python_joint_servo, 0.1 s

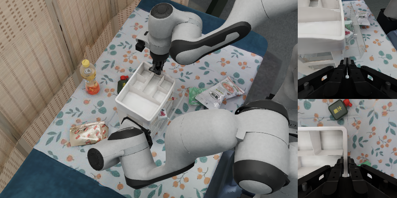R joints 16 3 -1 -123 0 126 -23, 528 -106 236, 1 0 -100, -12 -99 0, 8. L joints -3 12 9 -127 -48 109 92, 478 140 174, -19 -70 -69, -97 24 2, 1. Camera 264 610 1327, 20 -46 -87, -92 -39 0
right.servo_j([0.277, 0.044, -0.014, -2.146, -0.004, 2.198, -0.395])
right.gripper.move(0.008)
left.servo_j([-0.060, 0.202, 0.156, -2.215, -0.837, 1.909, 1.614])
left.gripper.move(0.001)

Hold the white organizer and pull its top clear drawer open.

right.servo_j([0.278, 0.047, -0.012, -2.147, -0.004, 2.193, -0.388])
right.gripper.move(0.000)
left.servo_j([-0.080, 0.180, 0.140, -2.249, -0.843, 1.964, 1.620])
left.gripper.move(0.000)
